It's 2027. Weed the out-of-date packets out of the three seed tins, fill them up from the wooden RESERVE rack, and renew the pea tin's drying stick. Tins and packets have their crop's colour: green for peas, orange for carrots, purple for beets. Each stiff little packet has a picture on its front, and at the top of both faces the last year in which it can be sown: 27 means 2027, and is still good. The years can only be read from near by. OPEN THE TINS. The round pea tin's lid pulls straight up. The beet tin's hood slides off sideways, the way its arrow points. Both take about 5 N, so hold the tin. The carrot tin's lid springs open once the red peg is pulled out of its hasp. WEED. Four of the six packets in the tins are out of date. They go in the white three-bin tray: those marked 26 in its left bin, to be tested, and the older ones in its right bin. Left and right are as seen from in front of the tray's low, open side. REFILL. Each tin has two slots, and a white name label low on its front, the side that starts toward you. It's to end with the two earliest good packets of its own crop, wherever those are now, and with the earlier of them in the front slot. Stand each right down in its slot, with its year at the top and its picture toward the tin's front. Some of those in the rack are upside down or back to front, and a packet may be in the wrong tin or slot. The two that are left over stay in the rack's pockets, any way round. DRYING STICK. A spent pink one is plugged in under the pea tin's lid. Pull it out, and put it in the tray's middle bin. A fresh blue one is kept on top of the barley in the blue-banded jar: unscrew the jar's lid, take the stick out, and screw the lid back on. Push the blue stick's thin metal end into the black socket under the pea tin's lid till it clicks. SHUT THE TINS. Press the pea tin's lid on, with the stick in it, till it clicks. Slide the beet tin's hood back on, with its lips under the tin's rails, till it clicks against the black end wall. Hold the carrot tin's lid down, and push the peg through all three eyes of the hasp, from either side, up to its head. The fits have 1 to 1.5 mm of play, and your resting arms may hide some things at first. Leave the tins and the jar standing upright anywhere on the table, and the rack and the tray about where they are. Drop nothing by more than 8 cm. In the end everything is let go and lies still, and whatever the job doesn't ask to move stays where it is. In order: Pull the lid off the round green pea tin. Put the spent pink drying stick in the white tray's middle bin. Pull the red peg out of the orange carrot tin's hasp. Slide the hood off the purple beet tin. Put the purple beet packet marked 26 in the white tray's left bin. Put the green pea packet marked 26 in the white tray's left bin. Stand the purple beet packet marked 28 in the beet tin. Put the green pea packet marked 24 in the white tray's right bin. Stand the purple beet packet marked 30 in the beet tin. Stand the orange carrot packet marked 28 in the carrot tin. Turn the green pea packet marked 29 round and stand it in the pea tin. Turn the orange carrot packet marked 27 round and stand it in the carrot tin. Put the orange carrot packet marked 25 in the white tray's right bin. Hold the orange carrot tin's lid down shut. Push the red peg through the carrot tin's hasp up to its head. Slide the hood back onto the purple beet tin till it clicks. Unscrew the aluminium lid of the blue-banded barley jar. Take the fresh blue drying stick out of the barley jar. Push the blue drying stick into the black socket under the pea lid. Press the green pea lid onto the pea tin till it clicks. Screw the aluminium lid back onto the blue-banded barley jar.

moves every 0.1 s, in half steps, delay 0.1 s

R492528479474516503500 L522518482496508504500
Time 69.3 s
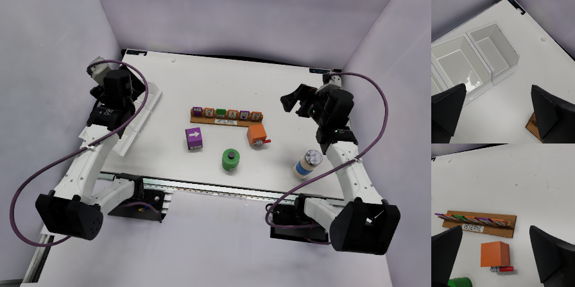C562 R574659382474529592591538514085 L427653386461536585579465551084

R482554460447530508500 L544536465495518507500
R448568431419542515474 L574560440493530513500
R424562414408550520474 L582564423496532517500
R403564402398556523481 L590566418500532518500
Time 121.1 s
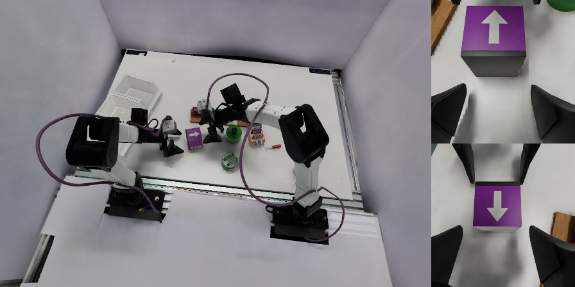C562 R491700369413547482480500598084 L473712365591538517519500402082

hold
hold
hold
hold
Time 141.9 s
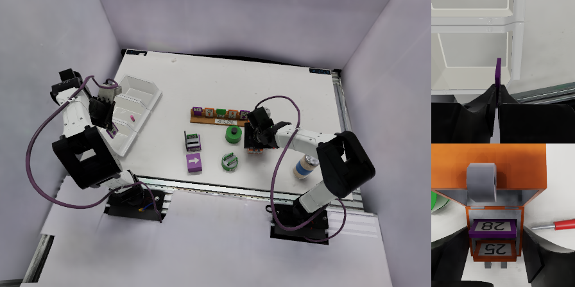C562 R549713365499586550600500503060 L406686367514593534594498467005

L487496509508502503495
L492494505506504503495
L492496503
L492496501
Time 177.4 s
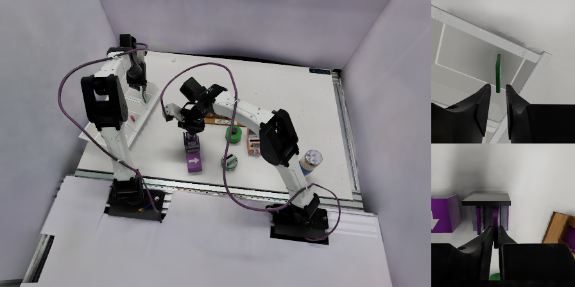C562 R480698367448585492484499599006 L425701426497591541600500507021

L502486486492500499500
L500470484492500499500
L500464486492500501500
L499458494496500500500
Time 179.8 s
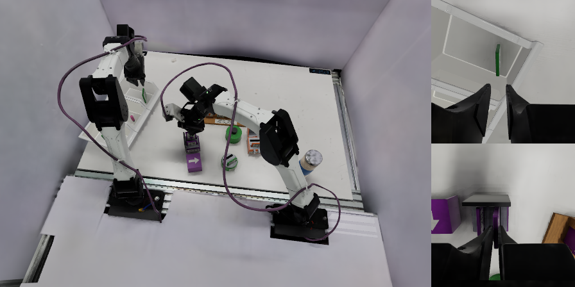C562 R480698367447585492483499599006 L425691425497592538600500506021

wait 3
R498518502
R494534505502500500496
R496548500502500498496
R496558500500500496496
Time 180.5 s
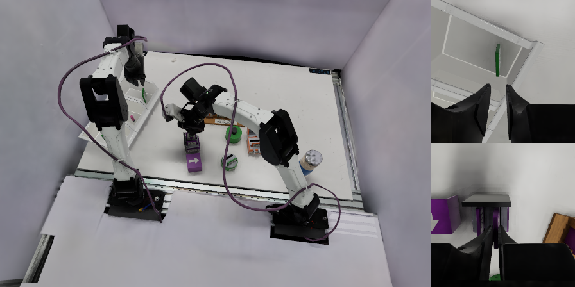C562 R480700366448585492483499599006 L425691425497592538600500506021

R496544504
R497532506
R497522506502502500514
R497516506504502500513
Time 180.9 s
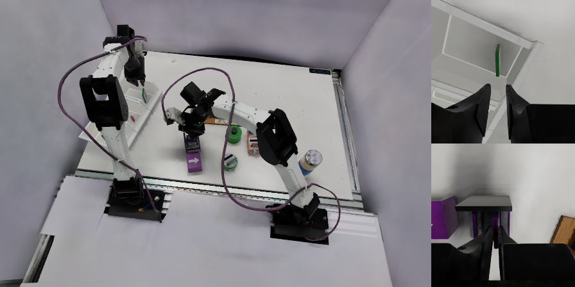C562 R480704366448585491483501599006 L425691425497592538600500506021

R497514506504502500511
R495512507
R500480502502502498500
R508448495499502494500
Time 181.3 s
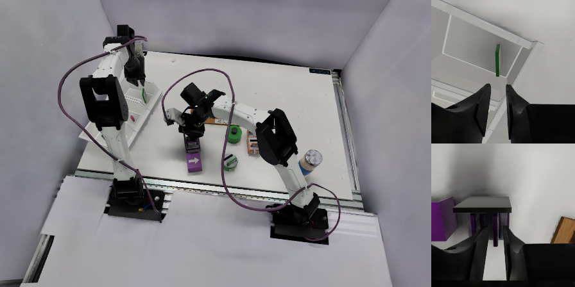C562 R480705367448585491483500599018 L425691425497592538600500506021

R516424514498504498500
R522408534500506504500
R544418572497514510509
R567434599494520515509
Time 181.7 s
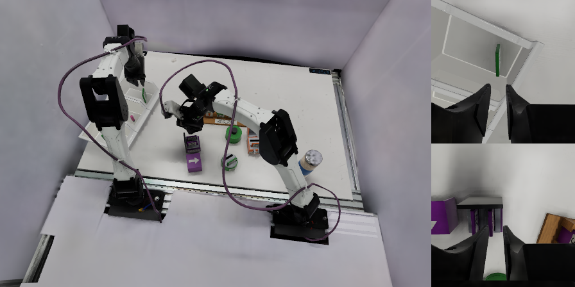C562 R479693371445583495486497599019 L425691425497592538600500506021

R586456629494526517507
R590476641494528519500
R573508621496522517500
R555526599500516514500
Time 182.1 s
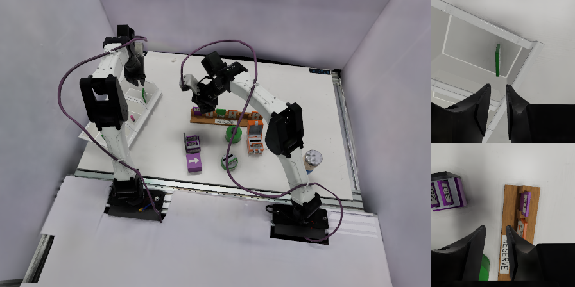C562 R494688395438578506504496600026 L425691425497592538600500506021

R528542553499506510500
R505548524501500508500
R492536503499496506500
R490520499501494506500
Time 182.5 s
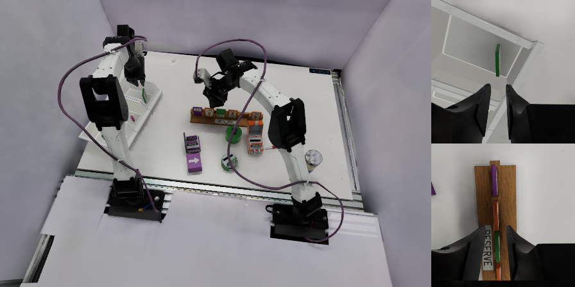C562 R500697401438578507510499599026 L425691425497592538600500506021

R486494503503494508500
R488490503503496508500
R492494499503496506500
R492494499502496504500
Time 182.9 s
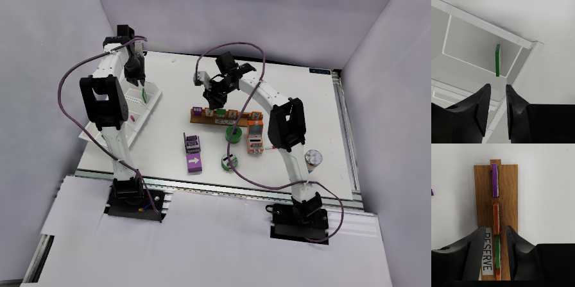C562 R499697401436577507510498600026 L425691425497592538600500506021

R494494499
R496490498
R496492500
R498492500
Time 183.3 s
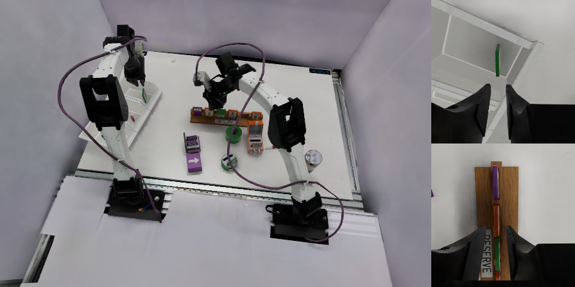C562 R499698401436576507508498600026 L425691425497592538600500506021

R498492500
R498492500
R498492500
R498492500
R498492500
R500494500
R500496500
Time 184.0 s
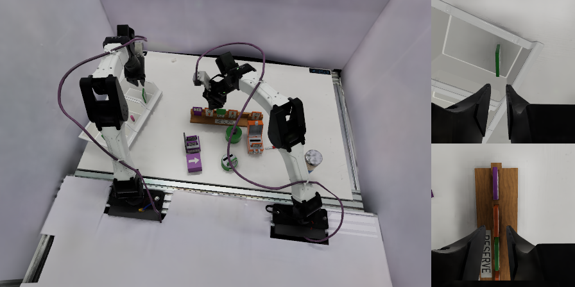C562 R499697401435576507508498600026 L425691425497592538600500506021

hold
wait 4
R498518498
R494536501500500502500
R496548498
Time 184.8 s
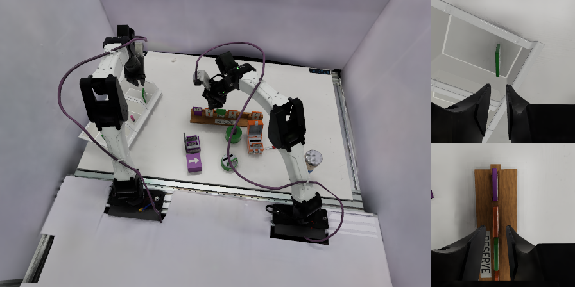C562 R498697402435576507508497600026 L425691425497592538600500506021

R498558496498500498500
R498538498
R494518505
R496518504
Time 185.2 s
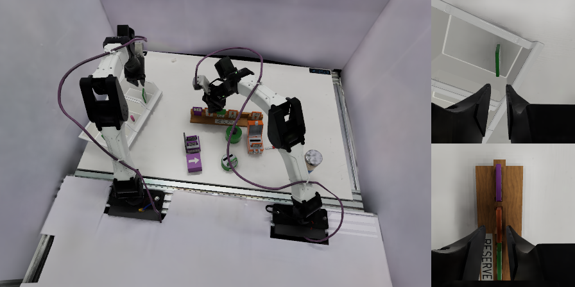C562 R498702400435576506507498600026 L425691425497592538600500506021

R500518504
R502518504
R502518502
R502516502
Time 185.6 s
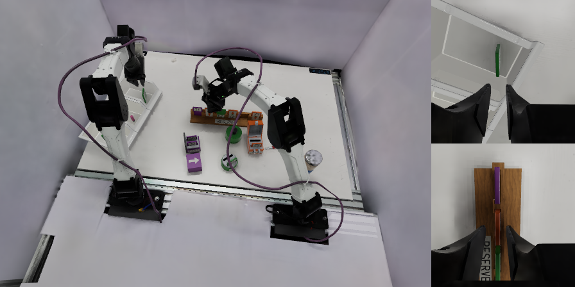C562 R498702401435576506507498600026 L425691425497592538600500506021

R502512502
R502510502
R502510500
R504510500
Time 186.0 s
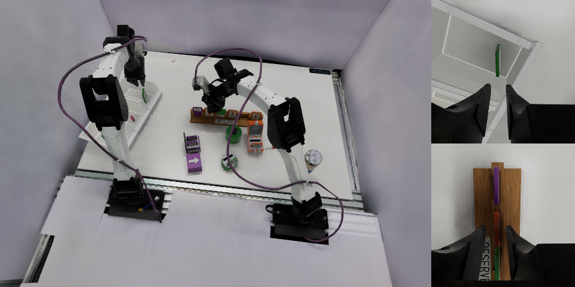C562 R498703401435576507507497600026 L425691425497592538600500506021

R504508500
R504506500
R502506500
R502504500
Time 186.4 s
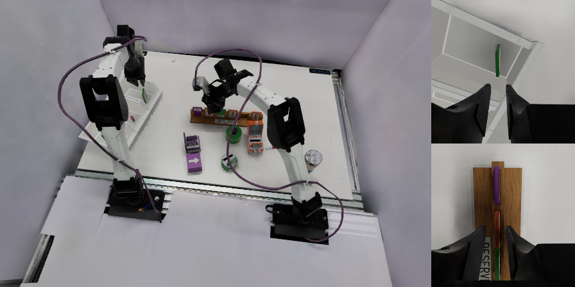C562 R498704401435576506507498600026 L425691425497592538600500506021

hold
hold
hold
hold
R502498500500502500475
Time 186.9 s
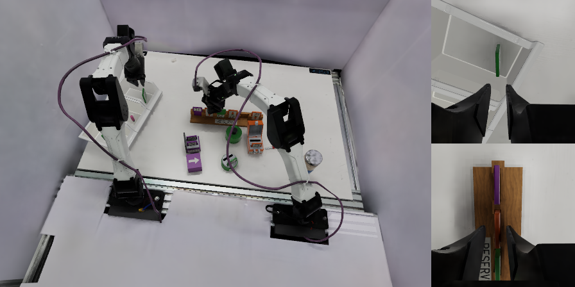C562 R498704401435576506507498600026 L425691425497592538600500506021

R502498500500502500475
R502498500500502500484
hold
R507474491496500498500 L533502488496524500500
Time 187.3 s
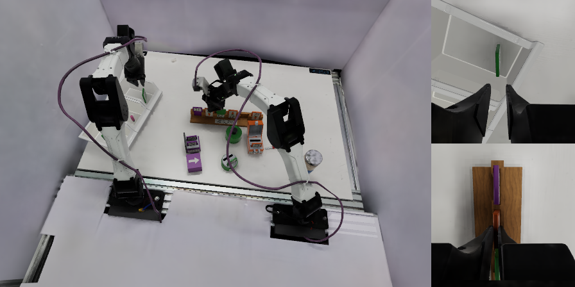C562 R498704401435576506508498600005 L425691425497592538600500506021

R510450485492500497500 L566502477492548501500
R509416489496500498496 L615502463488578501500
R501388494498500500496 L654494455488600497500
R512394485500498502496 L673490447489608495500
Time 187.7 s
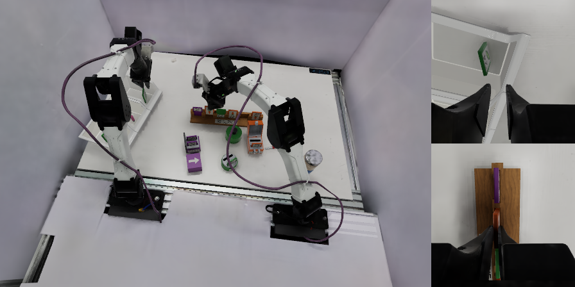C562 R498696401435576507508498600006 L438693423506594534598501480021

R525408473500496502496 L675486443489610493500
R554438444496492498496 L671484441495606489500
R572430422498490500496 L668480440498606484500
R598408405507486505496 L669478447504604481500
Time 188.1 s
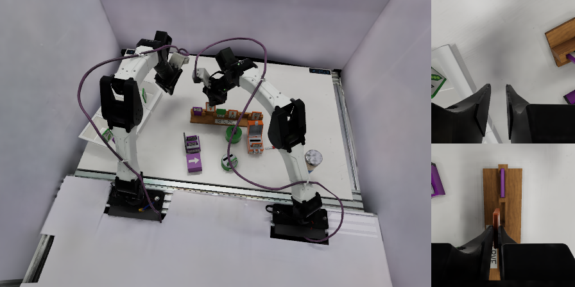C562 R503692395438579503507502600006 L465693415523595522575497434021

R610388398513482513496 L672476451506604479500
R615398393516478516496 L674476453511604475500
R615416393516474516496 L674484453513602472500
R620456399513472513496 L664502450509592475500
